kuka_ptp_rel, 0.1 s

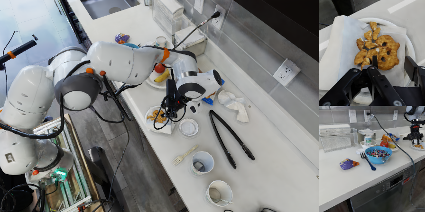R joints 2 42 -17 -82 21 87 10, 559 -50 37, -52 30 -80, 50 86 0, 46. Camera 313 -444 880, 25 44 -86, 87 -49 0

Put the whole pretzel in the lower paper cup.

PTP_REL {A1 0.05, A2 0.01, A3 0.06, A4 -0.08, A5 -0.17, A6 0.11, A7 0.20}
GRIP(46.5)
